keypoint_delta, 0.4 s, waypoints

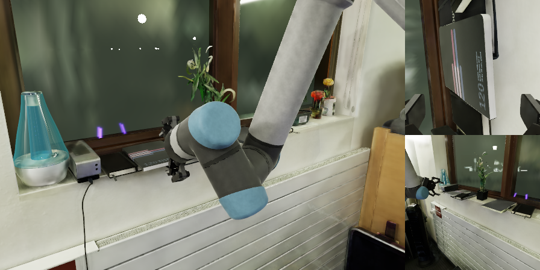R -87 238 675, -38 45 81, 19 89 -41, 85. Camera 312, 0 27 96, 100 0 0

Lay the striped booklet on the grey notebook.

R476555529499420494475448545
